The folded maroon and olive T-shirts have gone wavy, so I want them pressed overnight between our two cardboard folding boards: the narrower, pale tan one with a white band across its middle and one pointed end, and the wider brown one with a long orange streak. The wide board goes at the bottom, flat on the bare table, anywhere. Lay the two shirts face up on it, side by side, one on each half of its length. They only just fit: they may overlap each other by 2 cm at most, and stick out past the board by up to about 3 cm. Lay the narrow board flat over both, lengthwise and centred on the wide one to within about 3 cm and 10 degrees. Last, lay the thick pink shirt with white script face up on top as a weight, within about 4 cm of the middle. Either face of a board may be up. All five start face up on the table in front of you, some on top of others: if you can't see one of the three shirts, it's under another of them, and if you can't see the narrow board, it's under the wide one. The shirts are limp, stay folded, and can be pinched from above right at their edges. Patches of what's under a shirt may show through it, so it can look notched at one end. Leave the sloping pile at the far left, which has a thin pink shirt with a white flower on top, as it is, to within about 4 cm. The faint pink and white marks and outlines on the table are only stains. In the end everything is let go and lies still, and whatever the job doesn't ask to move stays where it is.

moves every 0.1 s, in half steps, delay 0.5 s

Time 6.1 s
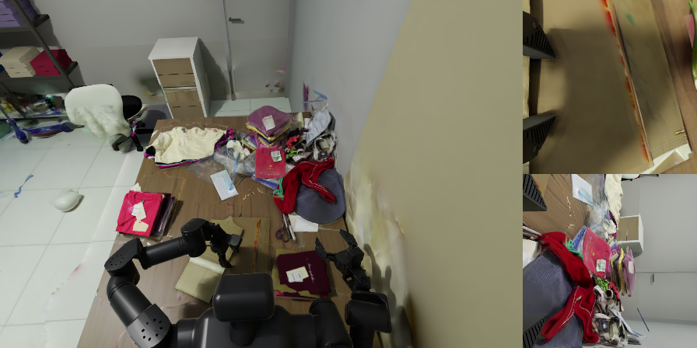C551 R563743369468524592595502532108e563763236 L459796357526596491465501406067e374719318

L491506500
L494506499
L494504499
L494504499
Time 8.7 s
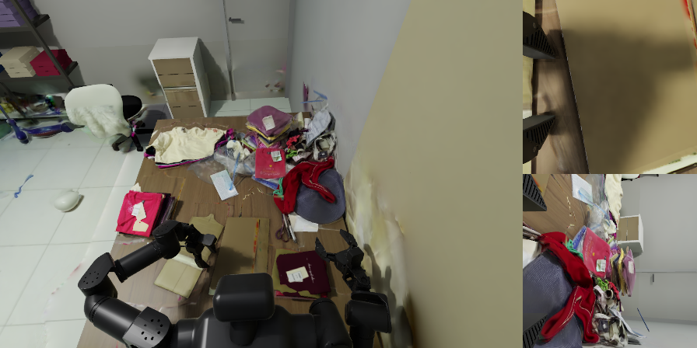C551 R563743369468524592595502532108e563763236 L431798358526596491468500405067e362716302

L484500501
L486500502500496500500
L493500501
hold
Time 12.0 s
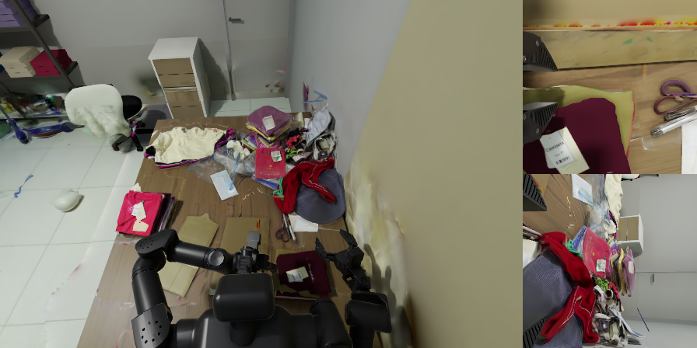C551 R563743369468524592595502532108e563763236 L505777338525596514597476492037e398719333

hold
hold
hold
hold
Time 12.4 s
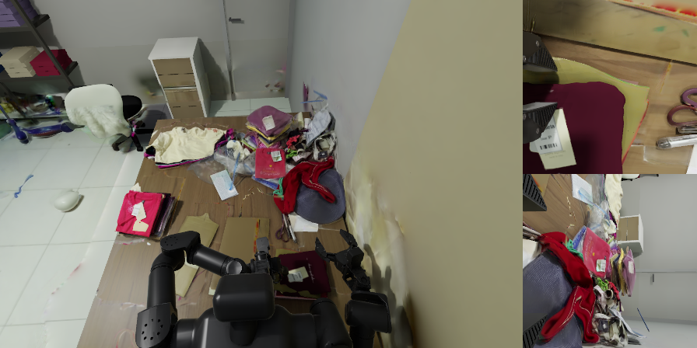C551 R563743369468524592595502532108e563763236 L514783335524597510596475511037e412725336

hold
L501504503499502497500
L500510504
L497510505e495474506
L499510502e500466509
L497510505
L498510499
L500512500
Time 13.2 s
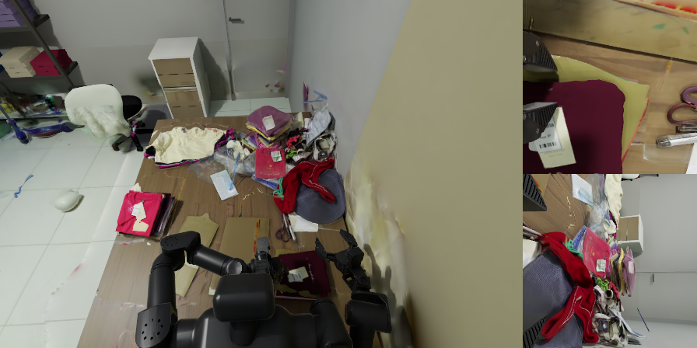C551 R563743369468524592595502532108e563763236 L515784336525596510596474510037e412725336

L500514500e500484504
L498514499e500482504
L500500500
L500500500
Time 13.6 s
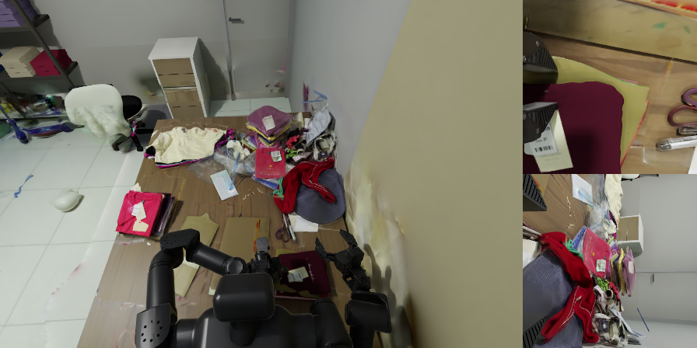C551 R563743369468524592595502532108e563763236 L515786336525596510596474510037e412721337

hold
hold
L500502500500500500464
L500502500500500500464
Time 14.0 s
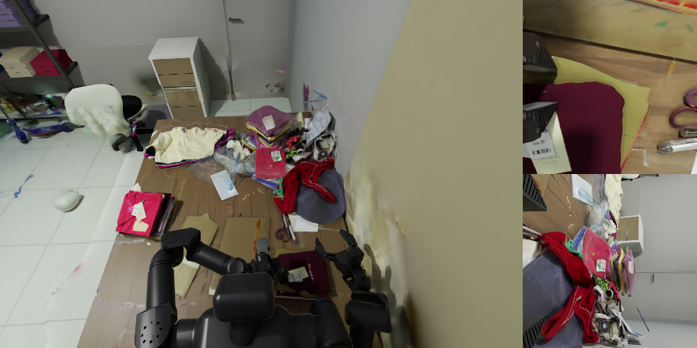C551 R563743369468524592595502532108e563763236 L515788336525596510596474510037e413720338

L500502500500500500471
L498502499500500500483
L498504499500500500491
L498504499500500500491
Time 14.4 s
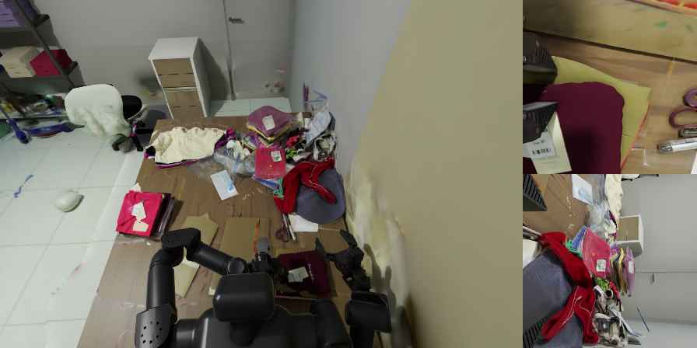C551 R563743369468524592595502532108e563763236 L515788336525596510596474510033e413720338

L496504498500500500491
L496502498
L499502497
L500488500499500497491
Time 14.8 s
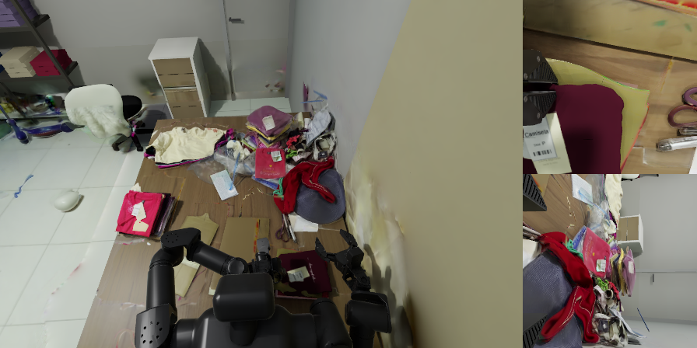C551 R563743369468524592595502532108e563763236 L515787337525596511596474510009e413719338

L501474503498500495491
L506436505500500482491
L511406510503500470491
L512384512506500465491
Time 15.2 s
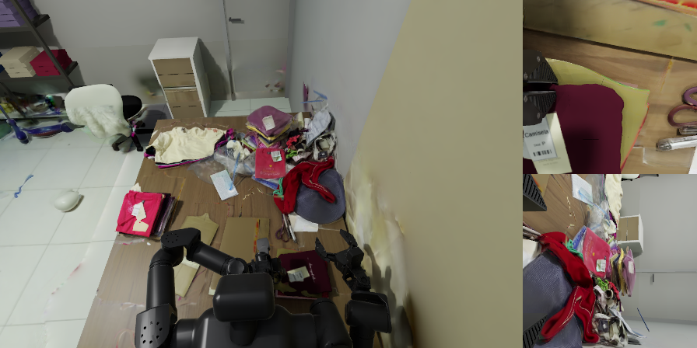C551 R563743369468524592595502532108e563763236 L515788337526596511596473510009e412719338

L513378510506500463491
L515372511505500462491e449520476
L513372510505502462491e457534473
L515374511505500462491
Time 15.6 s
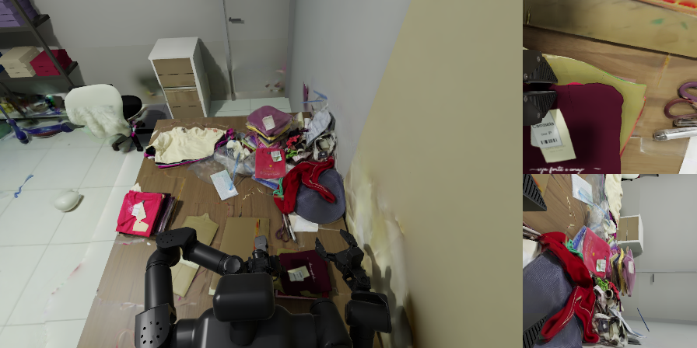C551 R563743369468524592595502532108e563763236 L516780337533594510593466511009e408719337

L513372510505500462491
L511380510506500465491e488532483
L510388511505500467491e498544486
L507436503501500480491
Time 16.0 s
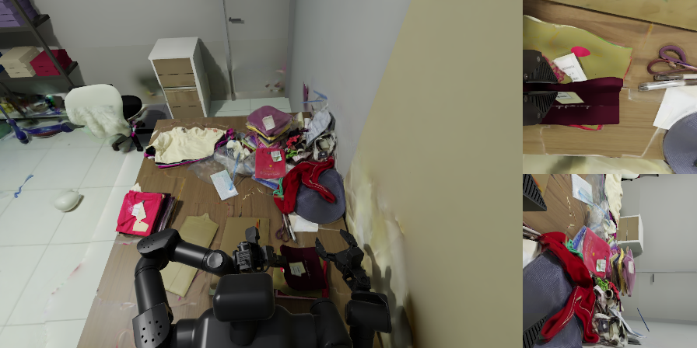C551 R563743369468524592595502532108e563763236 L518756340555582513582444509009e397719333

L502474501502500492491
L502494496
L502494496
L501494498
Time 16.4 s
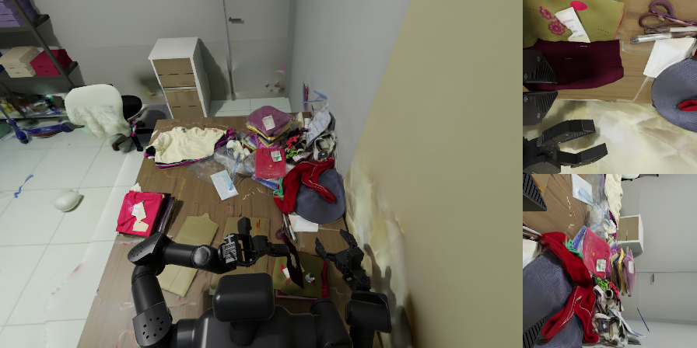C551 R563743369468524592595502532108e563763236 L521732342573566515566425508009e393723330

L501496498
hold
hold
hold
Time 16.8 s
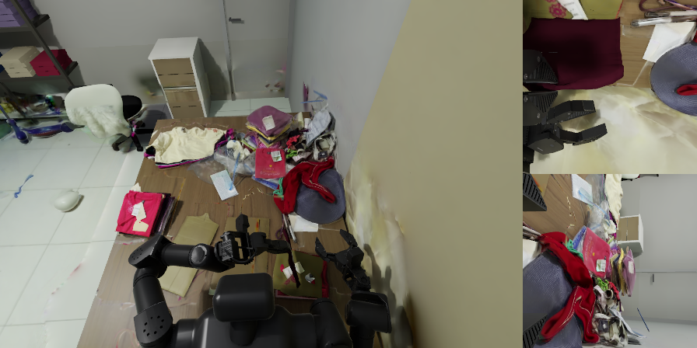C551 R563743369468524592595502532108e563763236 L521727342577562515562422508009e393726329

hold
L469496518501504494491
L438494537502508487491
L429500566500504487491e430536433
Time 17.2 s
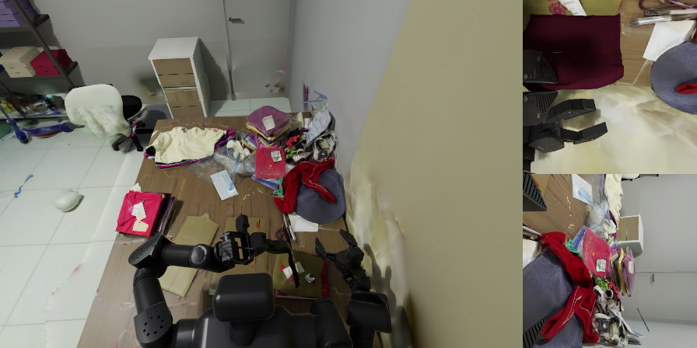C551 R563743369468524592595502532108e563763236 L521727342577562516561421507009e392726328

L440506571499504484491e456540444
L459516587497504483491
L469526603497504483491
L478530611497506483491e527530504
L481534615497506483491e545532517
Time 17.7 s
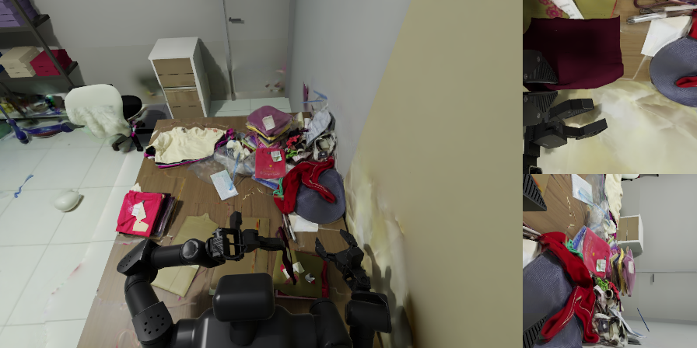C551 R563743369468524592595502532108e563763236 L516726344581558513558418503009e385727324

L483530614496506480491
L482532613497506483491
L473536594497504492491
L463542573497502501491
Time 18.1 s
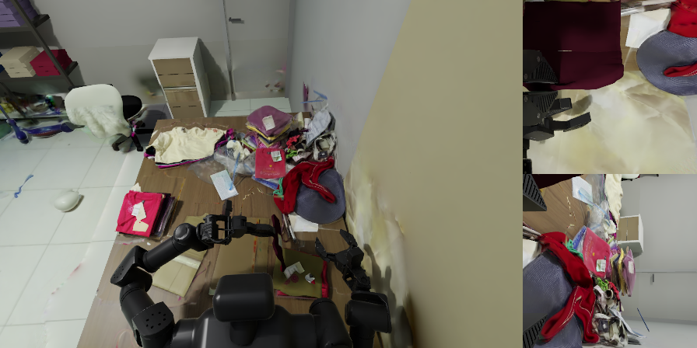C551 R563743369468524592595502532108e563763236 L507728362588546508546411499009e380733317

L448548544500500513491
L438554524501498525491e492488503
L424556510502500538491e480476499
L419554508502500547491
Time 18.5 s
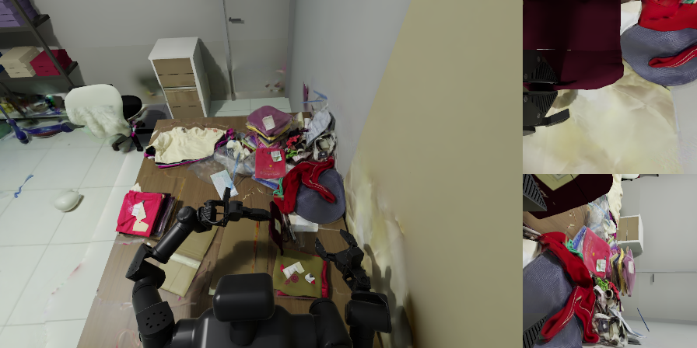C551 R563743369468524592595502532108e563763236 L504734383594535502535407497009e389736322

L412554509504500553491
L410554508505500551491
L403556509504498548491
L396560510504498548491
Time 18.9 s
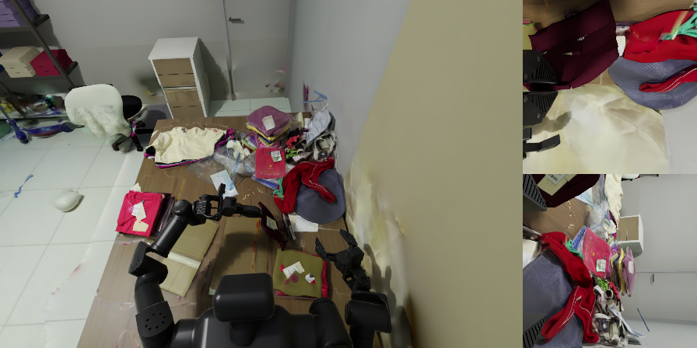C551 R563743369468524592595502532108e563763236 L493744390588547501547412496009e391732325

L401568508503500541491
L410576508502500534491
L418588505500498529491
L429590504501498527491
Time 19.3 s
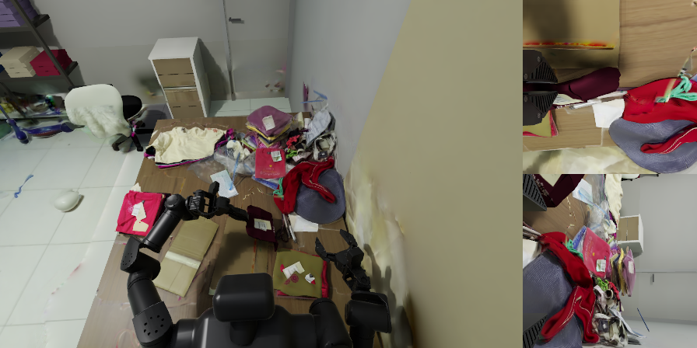C551 R563743369468524592595502532108e563763236 L475756391566575503575434494009e387725326

L445590500499498520491
L458584500498500513491
L471570500497500505491
L483556499
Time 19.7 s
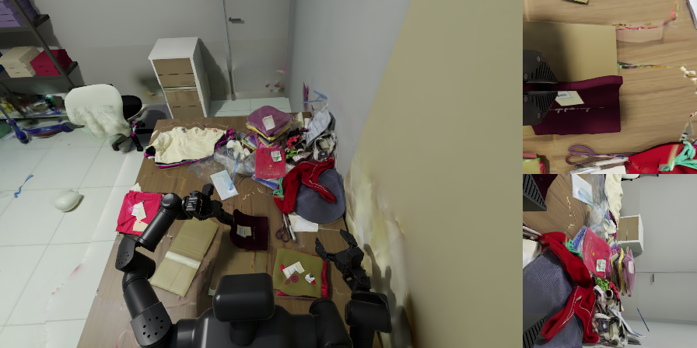C551 R563743369468524592595502532108e563763236 L456770393543590505590458493009e384722325

L492530498499498502517
L495514497499498502517
L498504499500500500515
L498502499498500499507
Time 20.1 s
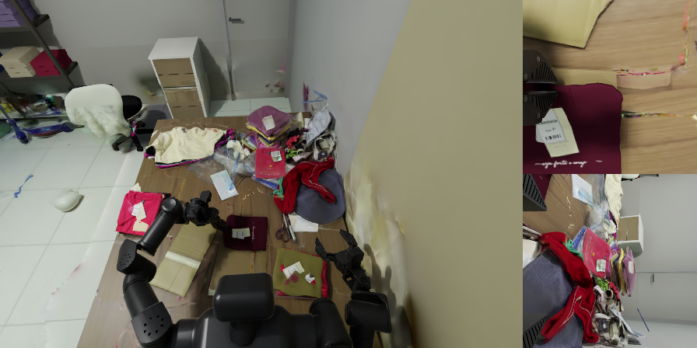C551 R563743369468524592595502532108e563763236 L446787394531595506595470493009e384725324

hold
hold
hold
hold
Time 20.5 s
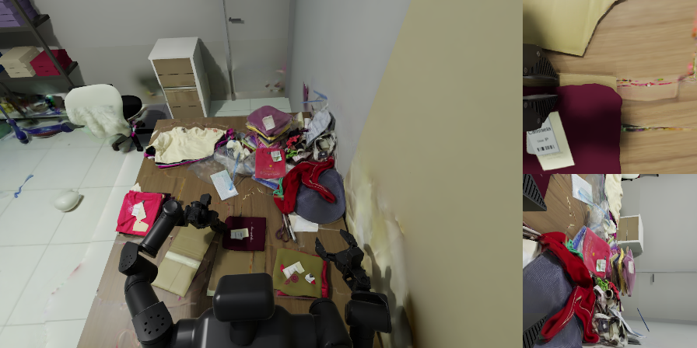C551 R563743369468524592595502532108e563763236 L445792394530595506595470493021e385728323

hold
hold
hold
hold
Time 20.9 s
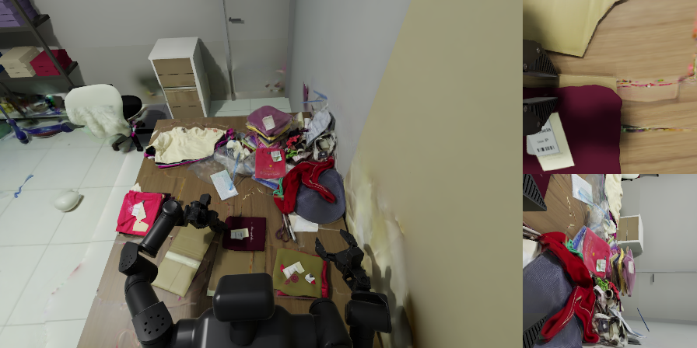C551 R563743369468524592595502532108e563763236 L444792394531595506595470493025e385727324

hold
hold
hold
hold
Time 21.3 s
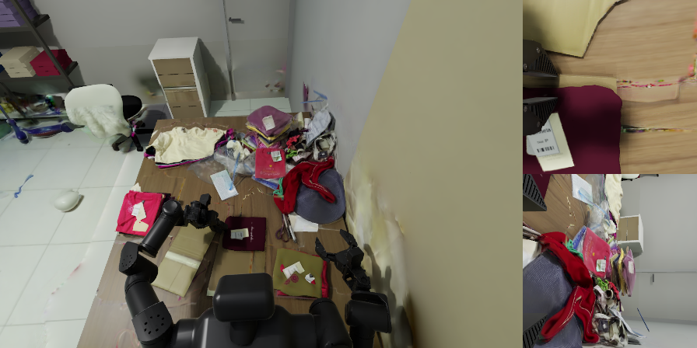C551 R563743369468524592595502532108e563763236 L444792394531595505595470493025e385727324

L504474497
L506448496
L544450481495518506511
L582466462486536511511
L613478448481546511508
L604484450482542514500
L598492443489534515500e584444542
L596498437493526514500e559446526
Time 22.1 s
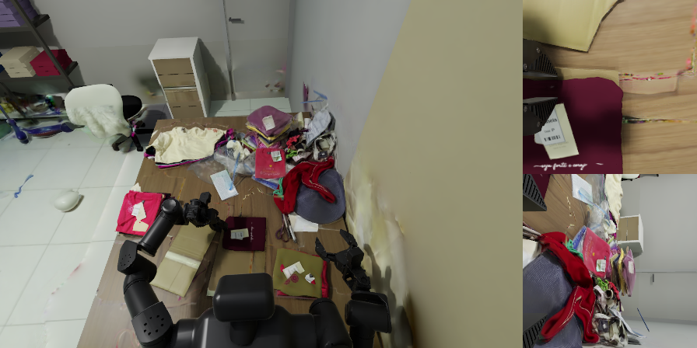C551 R563743369468524592595502532108e563763236 L446786392530595503595470492026e387725325

L587502429507504514500
L592506418519488511500
L589506401524484509500
L598506387523486509500e496496500
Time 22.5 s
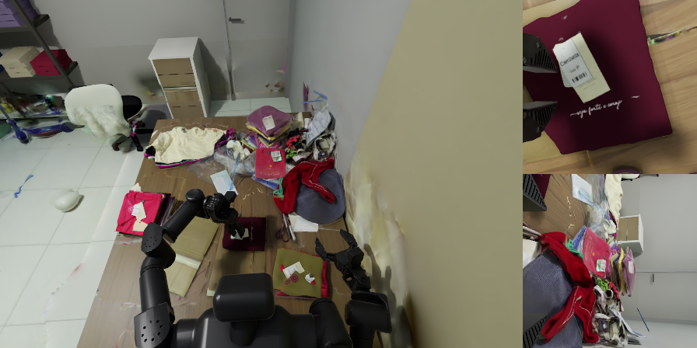C551 R563743369468524592595502532108e563763236 L469781381522596483591474467035e403718336

L591508393519486507500e525494508
L581508404521488508500
L562506425514492507500
L546506440509494504500
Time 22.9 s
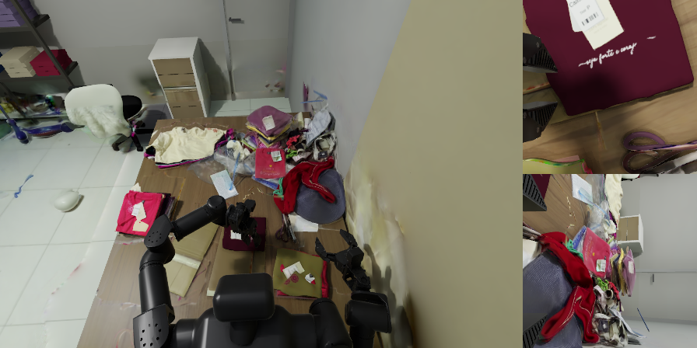C551 R563743369468524592595502532108e563763236 L486782368512599490593485468035e405712338

L522504477505496503500e528486507
L509502486e509482504
L499496506
hold
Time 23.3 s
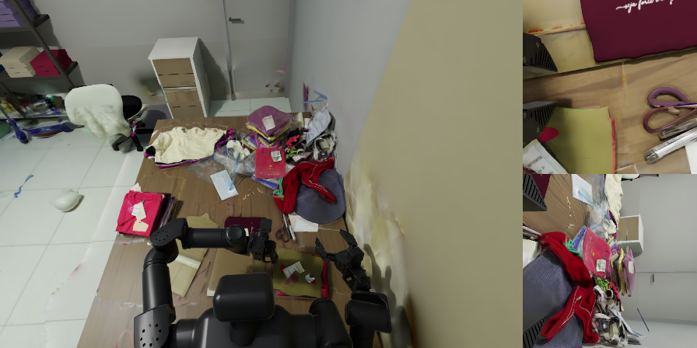C551 R563743369468524592595502532108e563763236 L504784350507600505597495477035e409712339

hold
hold
L504504502501502498500
L505510503
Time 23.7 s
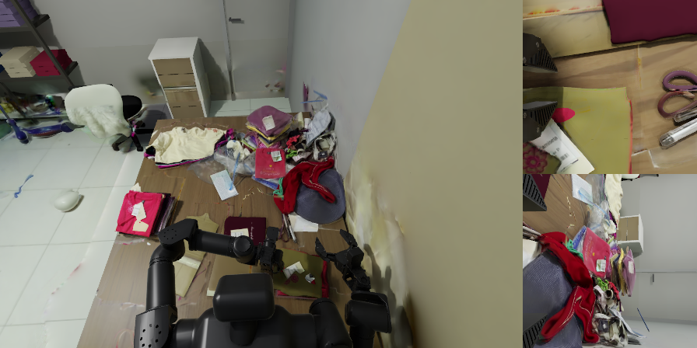C551 R563743369468524592595502532108e563763236 L508784344505600508598497479035e415712340

L503510504500504500500
L502512501e505482503
L500512500e505480503
L496510503
L498512499
L500512500
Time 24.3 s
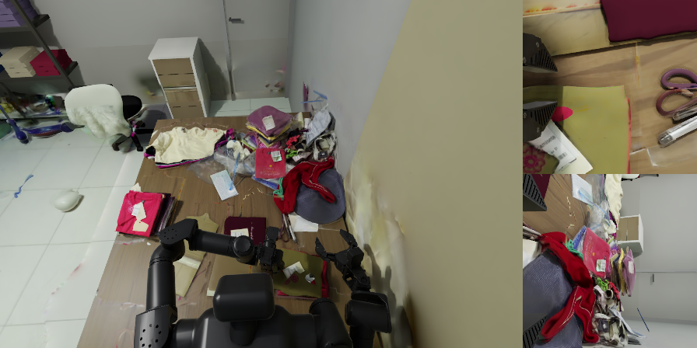C551 R563743369468524592595502532108e563763236 L509785345506599509597497478035e415711340

L500512500
L500512500
L500514500
L500500500
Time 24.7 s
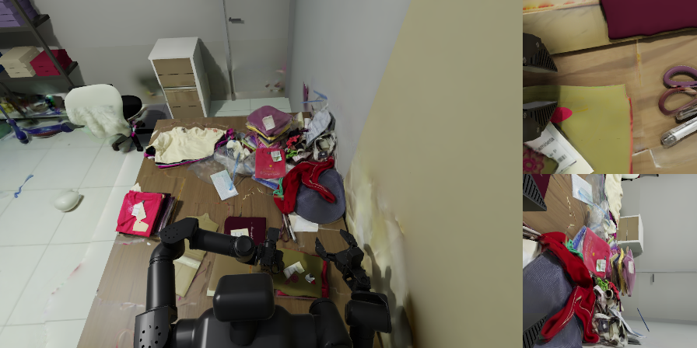C551 R563743369468524592595502532108e563763236 L509787345506599508597497477035e416709340

L500500500
hold
hold
L500502500500500500465
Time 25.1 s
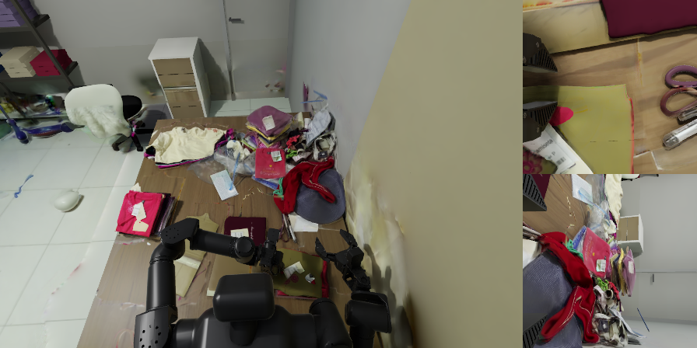C551 R563743369468524592595502532108e563763236 L509789345506599509597497476035e416710340

L500502500500500500465
L497502501500500500473
L497502501500500500491
hold
hold
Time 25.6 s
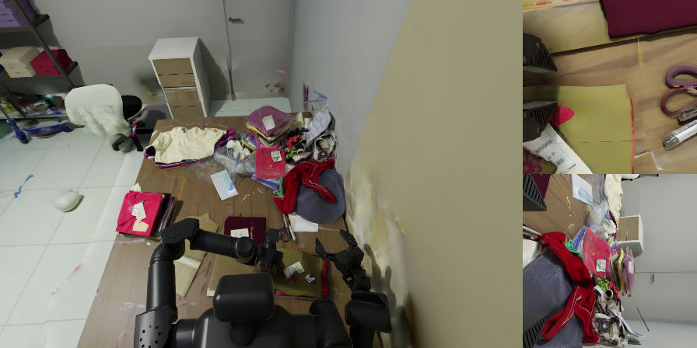C551 R563743369468524592595502532108e563763236 L509789345506599508597496476031e416710340

hold
hold
hold
L504484497499500497500
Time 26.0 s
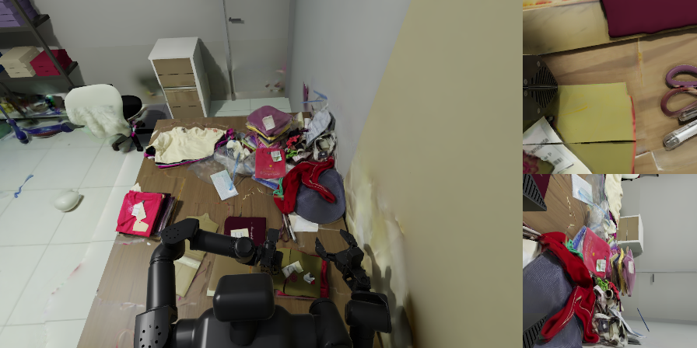C551 R563743369468524592595502532108e563763236 L509789345506599508597496476000e416711340

L507470499499500493500
L512442497495500478500
L515424496492500465500
L514408498492500461500
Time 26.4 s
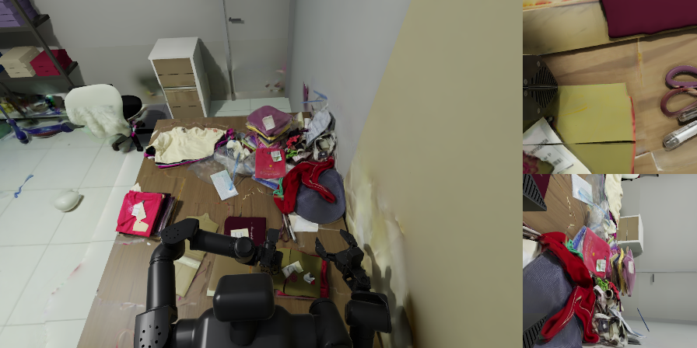C551 R563743369468524592595502532108e563763236 L509790345506599509597496477000e416710340

L516402494492502461500
L518400495492500461500e440528476
L518402495491500463500e450542474
L520404492489500462500
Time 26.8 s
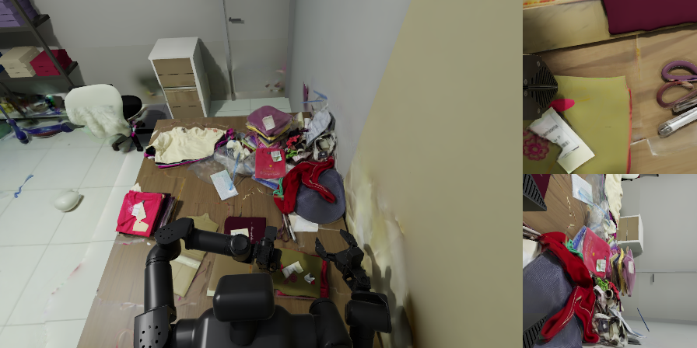C551 R563743369468524592595502532108e563763236 L510782345516599506596486477000e411710339

L518400495490500460500
L515400496490500460500
L515402496490500460500e477546478
L509442495495500478500e493542486
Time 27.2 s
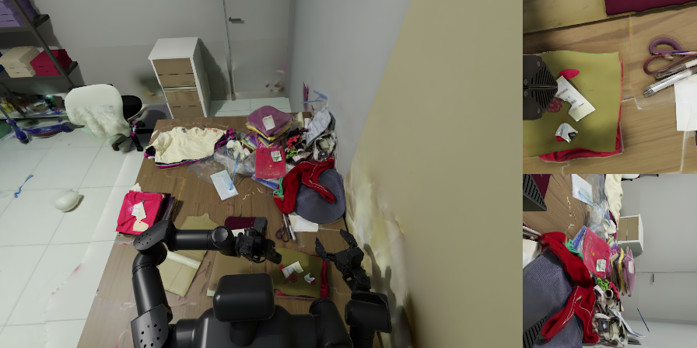C551 R563743369468524592595502532108e563763236 L513763344542591500589459479000e397711335

L504482497497500492500
L501496498
hold
hold
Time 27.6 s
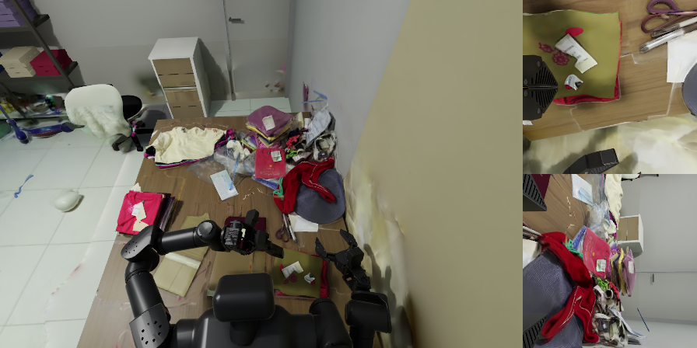C551 R563743369468524592595502532108e563763236 L517743343566575494573434482000e390715330

hold
hold
L488554501505500522540
L478610505509502546540
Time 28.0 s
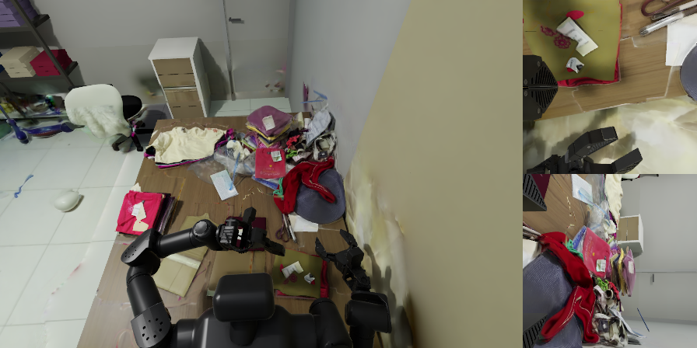C551 R563743369468524592595502532108e563763236 L518739343571570493569429484000e390720329

L476636504510502558538e560514527
L479636508510500558520e569516526
L487636500507500554508
L488636503507500554500
L492602503507500541500
L494572504506500529500e553474519
L496534505502500514500e525472512
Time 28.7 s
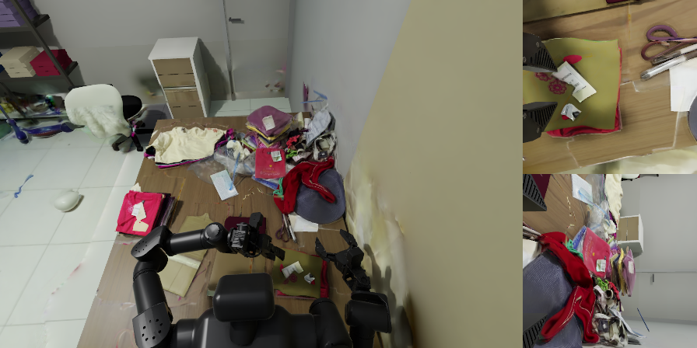C551 R563743369468524592595502532108e563763236 L513760344545589498587456479038e397720333

L495510506502500505500
L498502504
hold
hold
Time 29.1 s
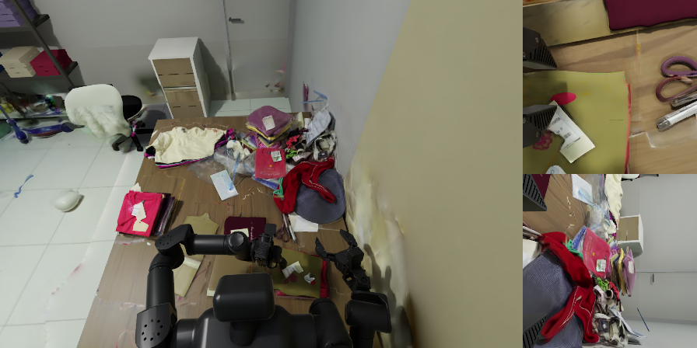C551 R563743369468524592595502532108e563763236 L511783344514599503597487478043e412722337

hold
hold
L497504501
L497510501
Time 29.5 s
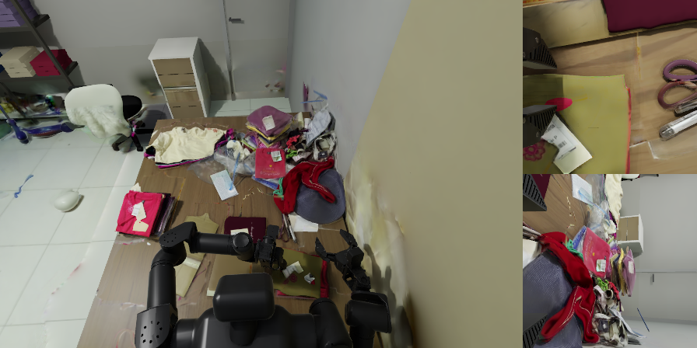C551 R563743369468524592595502532108e563763236 L511786345510599504597491478043e414719339

L496512500e500478504
L496514498e502472505
L494512504
L498510499
L500510500
L500512500
L500514500e505488503
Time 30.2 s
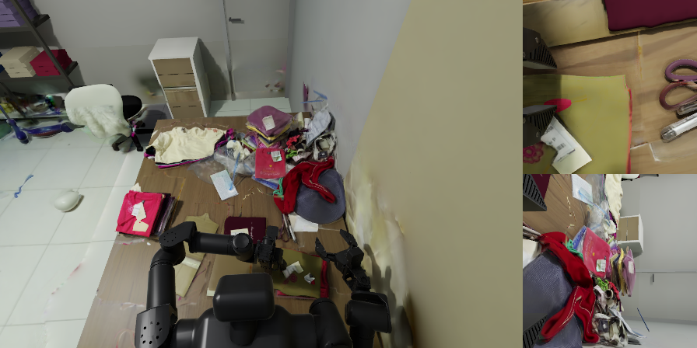C551 R563743369468524592595502532108e563763236 L510787345511599503597490478043e414717339

L500500500
L500500500
hold
hold
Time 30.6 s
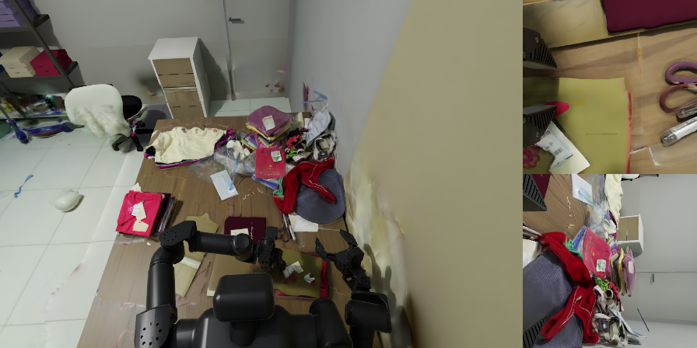C551 R563743369468524592595502532108e563763236 L510789345510599504597491478043e414715339

L500502500500500500460
L500502500500500500460e498510499
L498504499500500500464
L500506496498500499470
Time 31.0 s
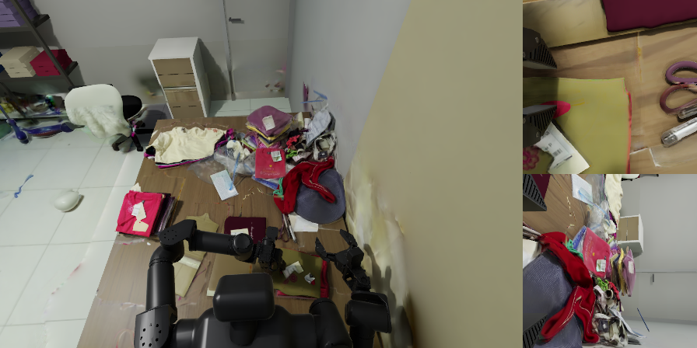C551 R563743369468524592595502532108e563763236 L510790346510599504597491478043e414714339

L500504496498500499473
L500504496498500499475
L500504496498502499477
L501504494500502500478
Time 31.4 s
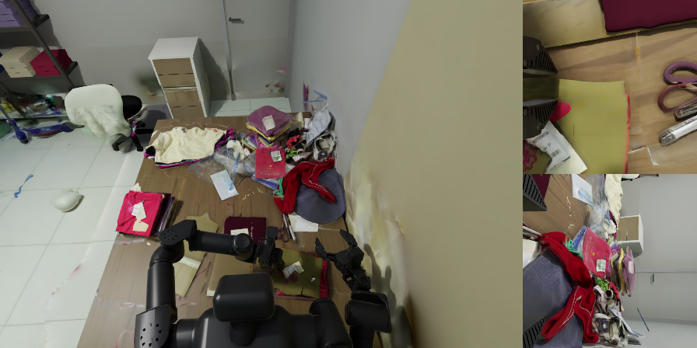C551 R563743369468524592595502532108e563763236 L510789346510599504597491478029e414714339

L501504494499500502480
L501504494497500501481
L501504494498502499483
L501504494498502499484
